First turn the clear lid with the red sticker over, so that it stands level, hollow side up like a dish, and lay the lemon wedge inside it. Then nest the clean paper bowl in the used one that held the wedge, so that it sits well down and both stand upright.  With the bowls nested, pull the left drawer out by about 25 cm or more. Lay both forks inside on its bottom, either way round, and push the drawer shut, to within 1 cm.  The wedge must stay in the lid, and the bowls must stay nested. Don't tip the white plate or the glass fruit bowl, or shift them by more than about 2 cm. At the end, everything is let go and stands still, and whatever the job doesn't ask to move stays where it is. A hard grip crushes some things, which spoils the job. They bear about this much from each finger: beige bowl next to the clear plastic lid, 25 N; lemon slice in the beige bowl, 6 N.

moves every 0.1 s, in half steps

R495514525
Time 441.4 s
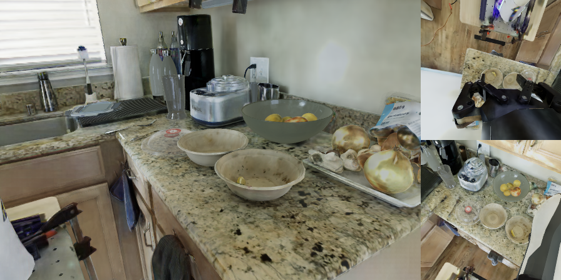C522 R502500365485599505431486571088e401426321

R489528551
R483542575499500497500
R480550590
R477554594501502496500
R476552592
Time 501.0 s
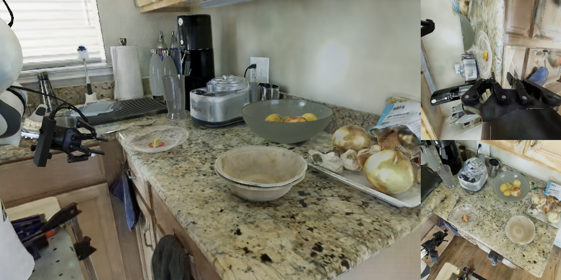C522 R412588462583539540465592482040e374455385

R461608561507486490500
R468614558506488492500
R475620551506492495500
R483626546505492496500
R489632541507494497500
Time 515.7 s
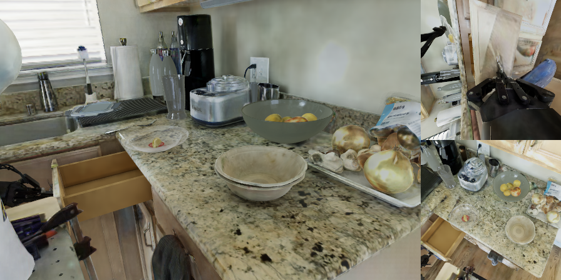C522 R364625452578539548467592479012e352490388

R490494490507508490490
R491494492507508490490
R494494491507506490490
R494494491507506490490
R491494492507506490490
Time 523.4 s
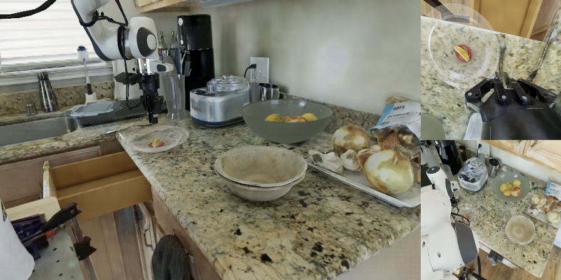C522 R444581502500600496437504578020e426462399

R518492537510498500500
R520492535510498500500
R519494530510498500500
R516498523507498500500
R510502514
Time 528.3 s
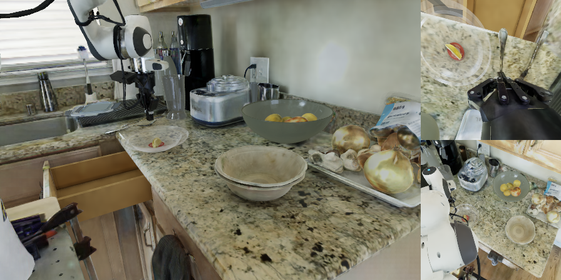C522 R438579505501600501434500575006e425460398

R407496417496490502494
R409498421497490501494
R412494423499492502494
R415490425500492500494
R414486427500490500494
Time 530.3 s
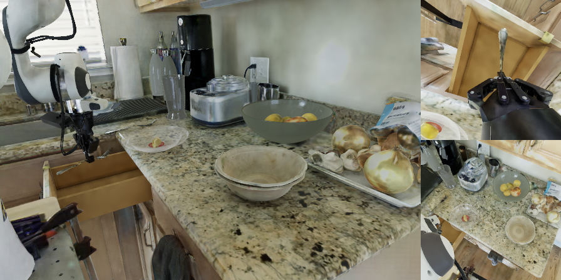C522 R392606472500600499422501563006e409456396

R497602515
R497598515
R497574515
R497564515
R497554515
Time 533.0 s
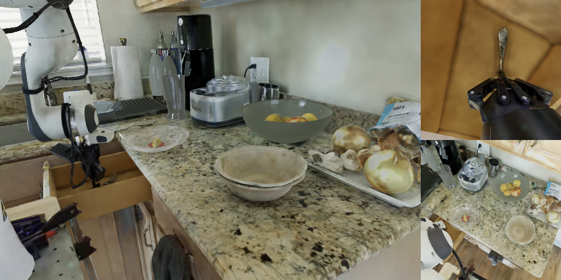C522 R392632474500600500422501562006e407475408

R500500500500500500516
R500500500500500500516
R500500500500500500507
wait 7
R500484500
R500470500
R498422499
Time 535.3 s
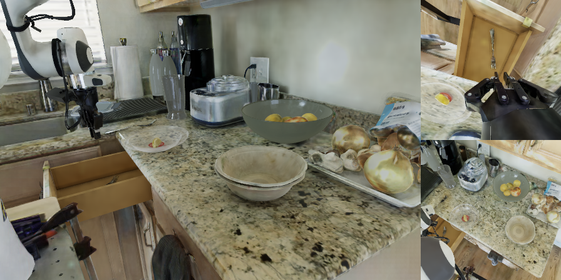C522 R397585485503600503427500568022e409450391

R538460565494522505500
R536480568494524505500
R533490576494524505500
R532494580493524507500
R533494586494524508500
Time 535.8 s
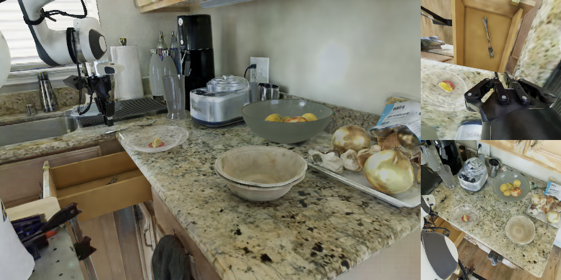C522 R405580496504600502436501577022e411453394

R534494589494524508500
R534492589495524507500
R532494585495524507500
R519498564495518507500
R515502556494514508500
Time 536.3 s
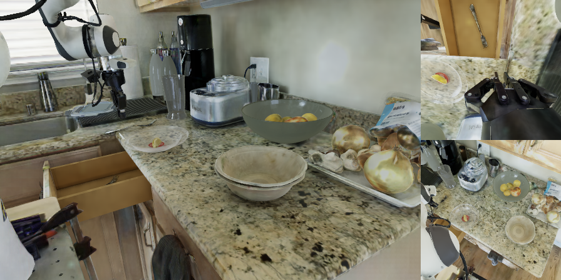C522 R413577511504600502448500585022e413462401

R512506550494512508500
R512506547494512508500
R512506542496512509500
R507506529496508509500
R504508522496506509500
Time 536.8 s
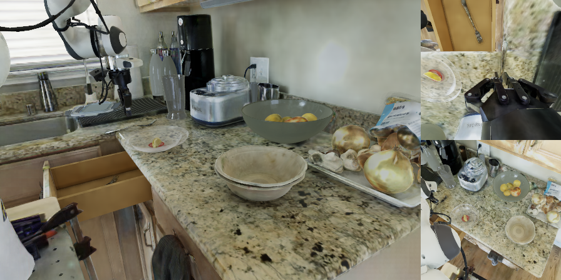C522 R416578520504600502454500589022e413471406

R501510516494506508500
R500510514494506508500
R500510514497506508500
R500510514497504508500
R501512513496504509500
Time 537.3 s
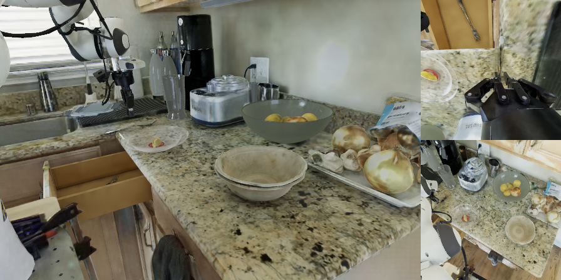C522 R418580523504600502456500590022e414476408

R499508509494504508500
R498506503494504508500
R496504499494502508500
R495502497496502509500
R493500495496502509500
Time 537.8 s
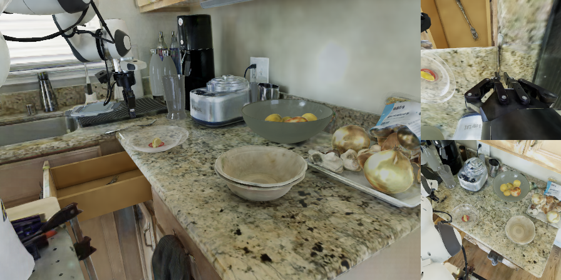C522 R418581525504600501457500590022e414479409

R495500494496502509500
R496500495495500507500
R498500496
hold
hold
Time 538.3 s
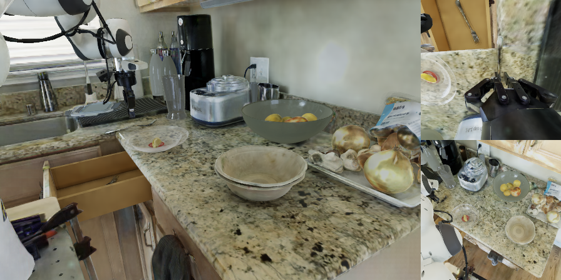C522 R418580524501600499458501591022e414480409

hold
hold
hold
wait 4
R500518500
R499538502
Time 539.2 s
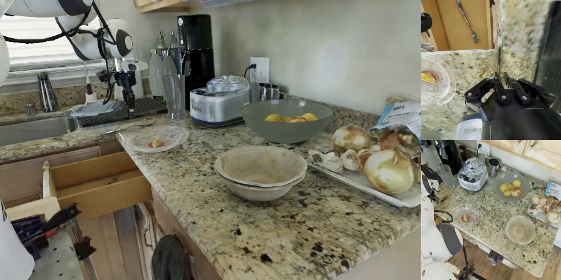C522 R417581524500600499457501590022e415480409

R499556502
R499568504
R500560510
R501550513
R501532516506500499500
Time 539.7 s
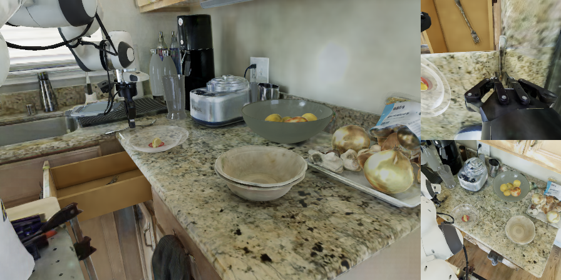C522 R417591522500600497457503590022e415485411

R501520516506500499500
R501510516506500499500
R501504513506500499500
R501502513506500499500
R500504510
R500504510
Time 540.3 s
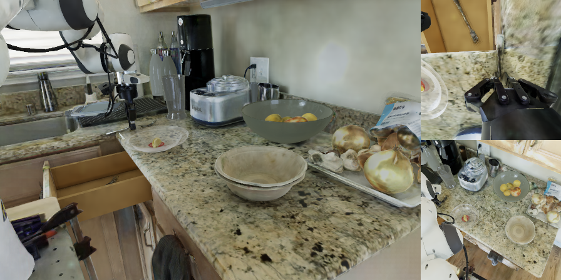C522 R417593523500600497457502590022e415487411

R500504510
R500504507504500498477
R501504503503500499477
R502502501501500498480
R501502498501500498490
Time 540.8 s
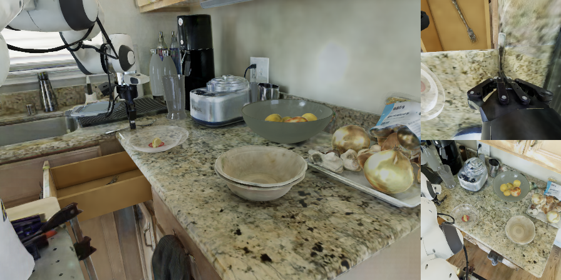C522 R417593525500600500457500590007e415487411

R502502497500500500493
R501502496498500499493
R501502496498500499493
R501502496
R501502496
R501502496
R501502496
R501490496
R501478496
R497434486498498499493
R495392475498496499493
R487392448498490499493
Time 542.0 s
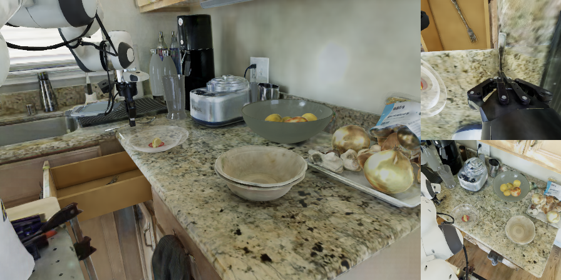C522 R417588525500600501457499590007e415483410

R479408420498484499493
R473440394496482499493
R472466384498480499493
R472480382498480499493
R475482381500478500493
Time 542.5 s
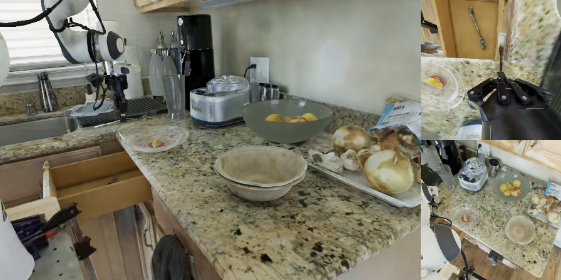C522 R412582510500600499448501585007e414466403

R475478384502478501493
R477474388503480499493
R478470390503480499493
R478470393503480499493
R479470396504480501493
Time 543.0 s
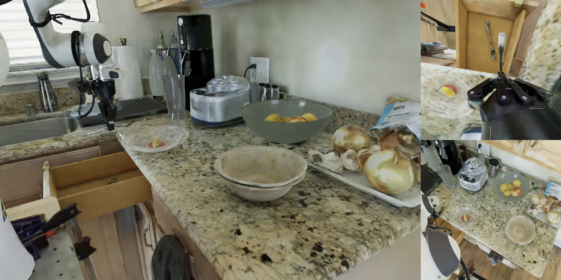C522 R406583492500600498438502578007e413453394

R479472399504480501493
R481472400504480501493
R482472403504480501493
R482476406506480499493
R483480408506480499493
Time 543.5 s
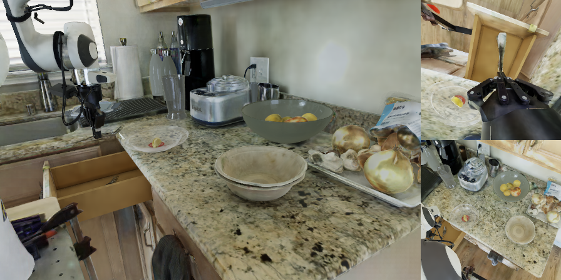C522 R401584475500600497430502571007e412444385

R483498415506482499493
R484514424506482499493
R489536444507486500493
R493552464506490502493
R497564486504494501493
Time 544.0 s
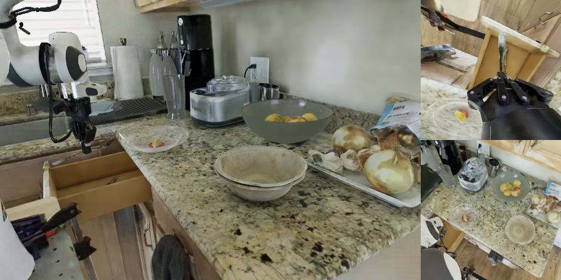C522 R398591459500600498423502564007e411441381

R501574506504496501493
R503584521
R505592528
R503596531
R501596537
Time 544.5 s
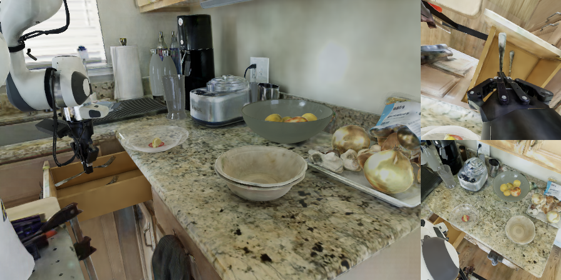C522 R398608454499600498421501561007e411449391

R502596540504502498493
R501590542505504496493
R502568543507504497493
R503558541507504497493
R503548541507504497493
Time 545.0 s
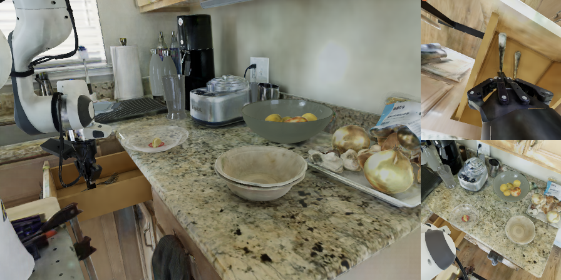C522 R397622454499600498421501561007e410460399

R505542539505504496493
R505530539505504496493
R504526537
R504522537504502498493
R505520535
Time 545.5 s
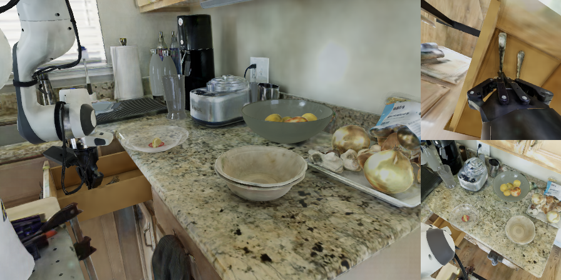C522 R397628455499600498421501562007e409465402

R505520535504502498493
R505520535507502497493
R505520535507502497493
R506516533505504496493
R505512532505504496493
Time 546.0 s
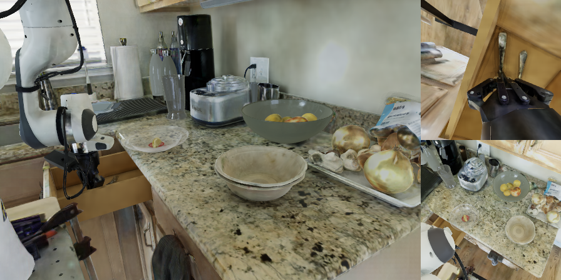C522 R397632455499600498421501561007e409468404

R504506534505504496493
R504500534504502498493
R505498532504502498493
R506498533504502498493
R506498531
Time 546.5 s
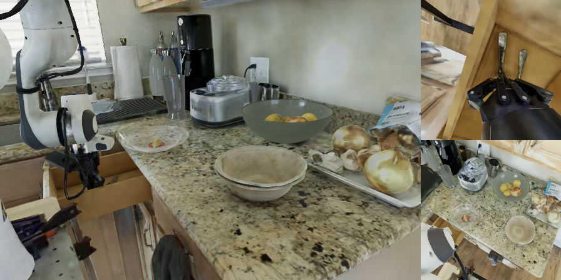C522 R397632457499600498421500561007e409469405

R506500526
R504502515
R503502507
hold
hold
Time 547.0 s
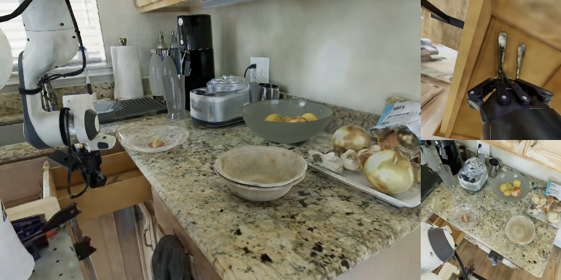C522 R398632460500600500422500562007e409470405

R501498496
R501498496
R501498498
R501496498
hold
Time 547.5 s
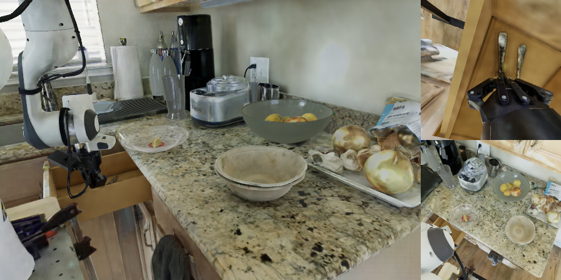C522 R398633459500600499422500562007e408470405

hold
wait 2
R500496500500500500516
R500496500500500500516
R500496500500500500516
R501496498500500500508
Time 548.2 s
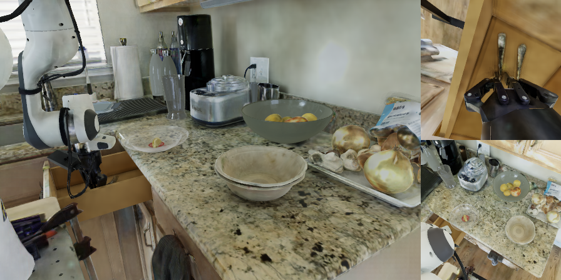C522 R398632459500600499422500562023e408470405

hold
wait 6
R499484497
R499470497
R500422500502494494500
R498380499501488488500
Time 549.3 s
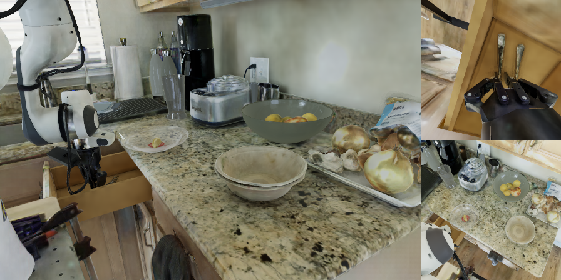C522 R398628460501600500421501561023e408466403

R497344498498480482500
R493324493499478477500
R471352482498472472477
R451388472498466467477
R430438464498462464479
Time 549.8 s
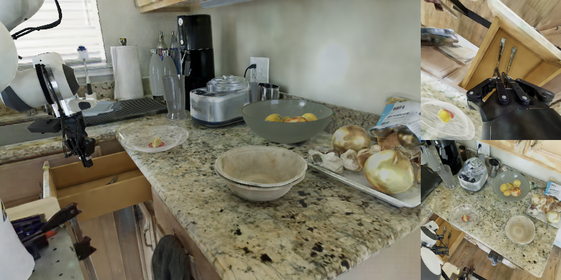C522 R396603460516599499414514549011e401449389

R416474464498460464489
R410496468498460464500
R413504475498458464500
R415502483499458463500
R415504490499458463500
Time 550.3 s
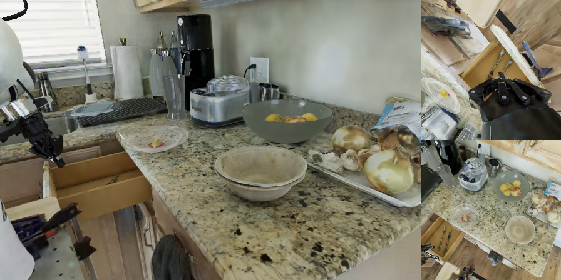C522 R380598451538592504410536525000e387446382

R411506495499458463500
R409512496497458462500
R406516496497458462500
R401518496497458462500
R406530496497458462500
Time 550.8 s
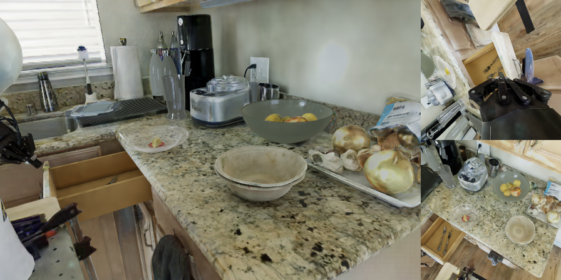C522 R364595446559579517420560499000e373450378

R410540497497458462500
R433570503496456463500
R453596509494456462500
R475616515493460464500
R490628518493462464500
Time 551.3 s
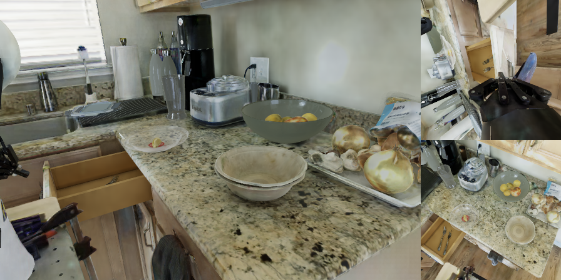C522 R356603444569564533438576480000e360460377

R510612528494470474500
R523590537495478479500
R532562541496486488500
R536540544496492495500
R543530544496494499500
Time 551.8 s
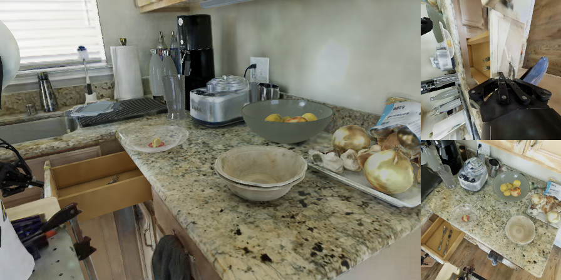C522 R362613449573556540450583475000e354471380

R558528547493494503500
R574530551492496502500
R587532550491496503500
R592532550491498503500
R591532548491496503500
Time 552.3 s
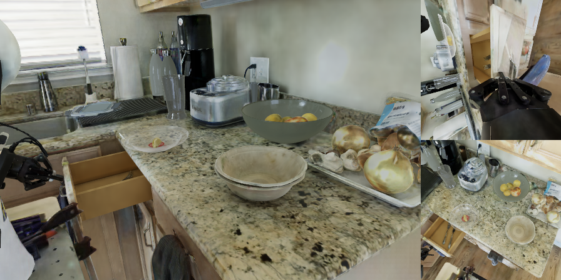C522 R375612458573555541451584476000e358471384

R586532544491496503500
R583532542491496503500
R580532542491496503500
R580532542491496503500
R582532544491496503500
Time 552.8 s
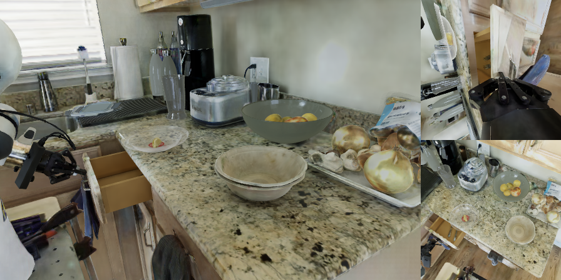C522 R390612467572555541450583475000e363471389

R584532543491496503500
R586532544492496502500
R586532544492496502500
R587534547490498500500
R582536546492498502500
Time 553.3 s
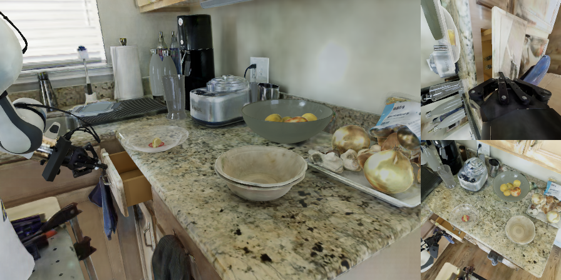C522 R406611475572555541450583476000e368472393

R558540535492496502500
R552540533492494502500
R543542529492494502500
R540542527491494503500
R527542521491496503500e522532527
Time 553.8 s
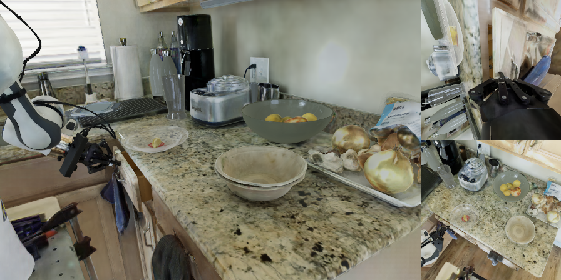C522 R415611480573555541450583476000e372473396

R524542519491496503500
R522542517491496503500
R513542513491494503500
R513542513491494503500
R513542513491494503500
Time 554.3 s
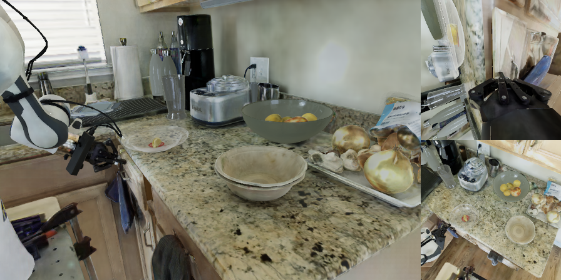C522 R419611482573555541450583476000e374473398

R513542513491494503500
R516542516491494503500
R519542515491494503500
R519542515491494503500
R514542515491494503500
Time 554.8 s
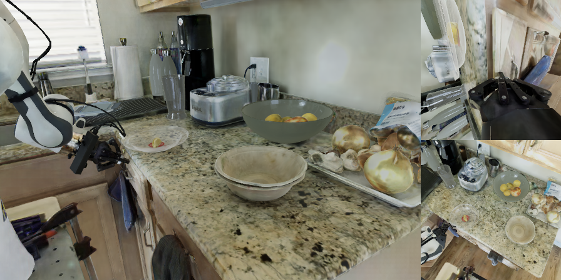C522 R421611483573555541450583476000e375474399

R509542511491496503500
R504542508492496502500
R503542507491494503500
R501542506491494503500
R501542506491494503500
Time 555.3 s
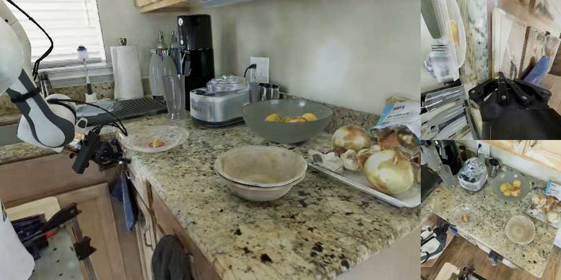C522 R422612484572556541450583474000e376475399

R501540506492496502500
R502532504494498501500
R501518503
R498502503
R496492502
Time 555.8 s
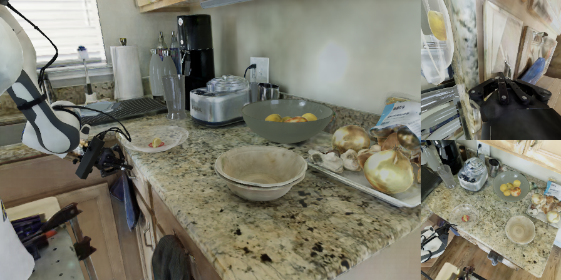C522 R423618484571558540450582471000e376479401

R497486501
R498486499
R498486499
R499486497
R499488497
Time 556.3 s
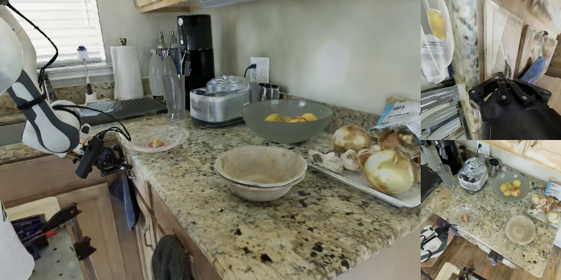C522 R422618485571558541450582471000e376479401

R501488496
R502492494
R503494492
R503498492
R503500492
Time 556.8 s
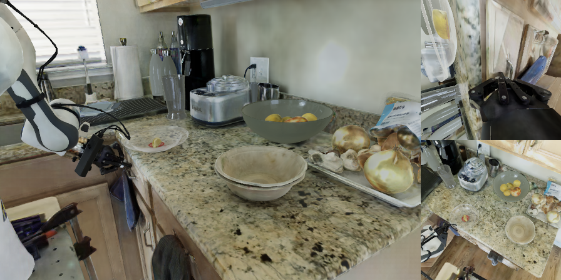C522 R422616485571557540450582472000e376478401

R503500492
R502502494
R502502494
R499502497
hold
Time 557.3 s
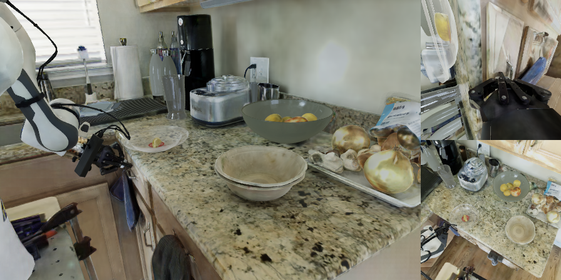C522 R423616484572557540450582471000e376478401

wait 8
R481494492
R465488481
R441466469500498500540
R424446458500498500540
R418426454501498498540
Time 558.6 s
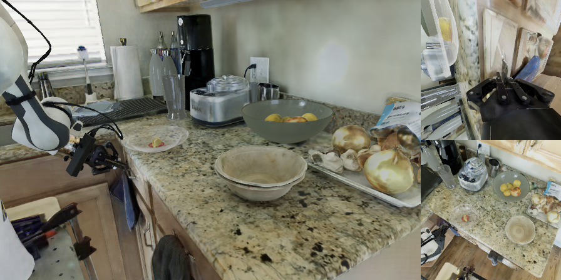C522 R417615482571558540449581471011e375475399

R417414451501498498540
R444432462499500497540
R470454473498500499540
R492476483498500499540
R504490491500500500540
